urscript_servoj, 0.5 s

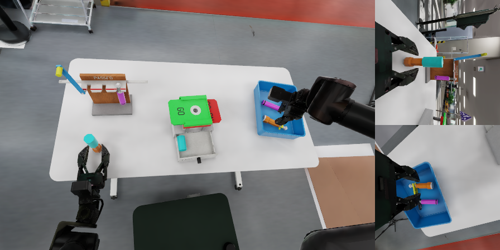R joints -73 -59 93 -95 -27 63 31, 486 -417 99, 20 -16 -97, 84 -48 25, 42. L joints -10 45 -70 -54 63 -60 12, 450 385 43, 99 -5 -13, -5 -100 0, 47. Camera 176 188 850, 37 -21 -91, -16 -97 16
servoj([-1.2812, -1.0247, 1.6186, -1.6595, -0.4701, 1.0978, 0.5363]) # right
rq_move(141) # right
servoj([-0.1751, 0.7939, -1.2131, -0.9366, 1.0994, -1.0543, 0.2010]) # left
rq_move(128) # left

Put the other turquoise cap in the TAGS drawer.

servoj([-1.2854, -1.0261, 1.6195, -1.6624, -0.4681, 1.1013, 0.5389]) # right
rq_move(137) # right
servoj([-0.1757, 0.7939, -1.2131, -0.9382, 1.0988, -1.0540, 0.2025]) # left
rq_move(241) # left
